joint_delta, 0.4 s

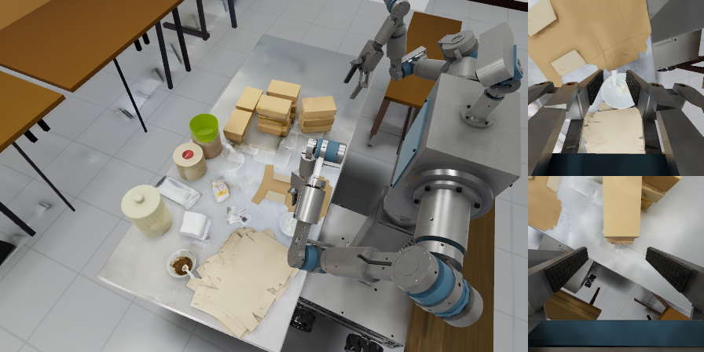R joints 136 -47 -78 -115 71 144 -2, 332 -433 239, 24 14 -96, 51 -86 0, 92. L joints -121 -98 158 -105 -30 121 25, 336 97 93, 0 0 -100, -95 31 0, 39. Camera 225 642 1105, 24 -50 -83, -91 -42 0

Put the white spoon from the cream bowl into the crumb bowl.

R500500500500500500500502 L529502495514539483532488
